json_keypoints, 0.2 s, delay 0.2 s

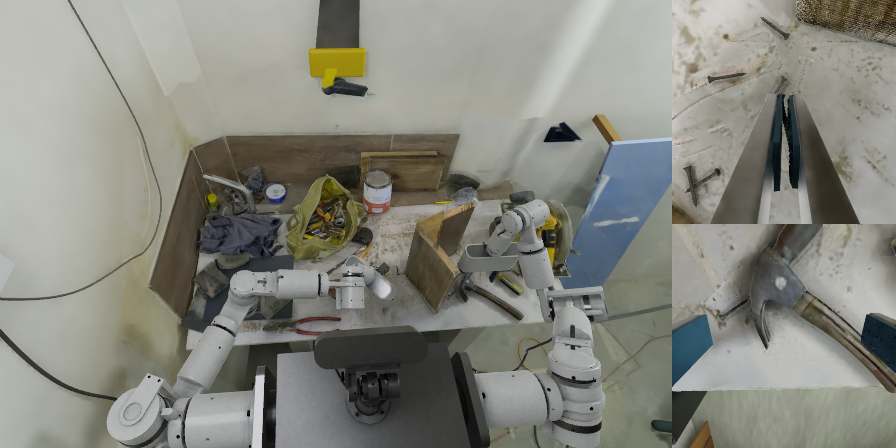R 403 -423 92, -2 1 -100, -2 -100 0, 94. L 427 -124 68, 30 -37 -88, -76 -65 1, 3. Camera -103 48 1203, 56 -2 -83, -7 -100 -2
{"right": {"points": [405.9, -423.9, 211.7, 404.1, -366.3, 92.0, 402.3, -480.3, 91.4]}, "left": {"points": [391.6, -79.7, 173.1, 418.5, -131.7, 67.7, 436.1, -116.8, 67.4]}}

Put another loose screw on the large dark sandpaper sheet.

{"left": {"points": [446.3, 40.0, 157.6, 471.6, 12.7, 43.1, 483.9, 28.5, 43.8]}}
